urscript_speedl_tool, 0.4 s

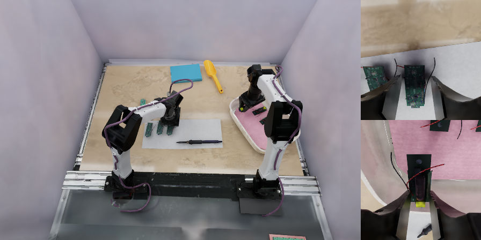R 316 887 550, 12 99 6, 46 0 -89, 28. L -71 955 490, 4 95 32, 99 0 -11, 45. Camera 977, -2 88 48, 100 2 0

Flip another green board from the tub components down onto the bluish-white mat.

speedl(in_tool([-0.137, -0.071, -0.141, 1.10, -0.33, 0.05]), a=5) # right
rq_move(225) # right
speedl(in_tool([0.060, 0.054, -0.103, -0.45, 0.17, -0.36]), a=5) # left
rq_move(113) # left
